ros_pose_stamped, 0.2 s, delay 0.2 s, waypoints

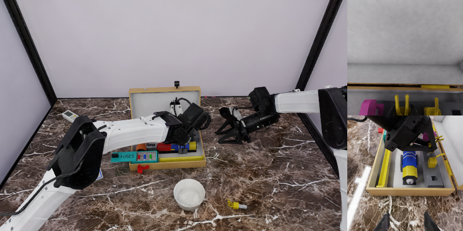R 411 -161 73, -4 86 -50, 100 5 -1, 38. L 455 -5 57, 76 8 -64, 11 -99 1, 16. Camera -169 -1 663, 76 0 -65, 0 -100 -1
right_pose: {position: {x: 0.4107, y: -0.1609, z: 0.0728}, orientation: {x: -0.600, y: -0.625, z: -0.342, w: 0.364}}
right_gripper: {position: 0.0383}
left_pose: {position: {x: 0.4550, y: -0.0052, z: 0.0571}, orientation: {x: -0.905, y: -0.051, z: -0.422, w: 0.019}}
left_gripper: {position: 0.0163}

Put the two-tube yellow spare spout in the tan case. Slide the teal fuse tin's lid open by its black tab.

right_pose: {position: {x: 0.4111, y: -0.1608, z: 0.0731}, orientation: {x: -0.602, y: -0.623, z: -0.343, w: 0.361}}
right_gripper: {position: 0.0385}
left_pose: {position: {x: 0.4547, y: -0.0051, z: 0.0506}, orientation: {x: -0.904, y: -0.049, z: -0.424, w: 0.018}}
left_gripper: {position: 0.0088}
